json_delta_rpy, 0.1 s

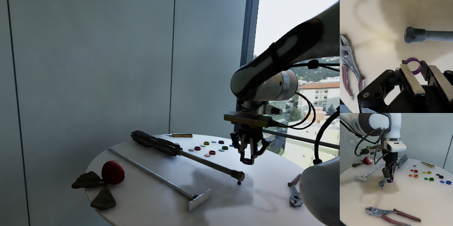R 306 -171 79, 0 1 -100, 100 6 0, 32. Camera 18 470 347, 74 -66 -16, -66 -75 4

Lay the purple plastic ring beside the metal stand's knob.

{"arm": {"grip": 0.00}}
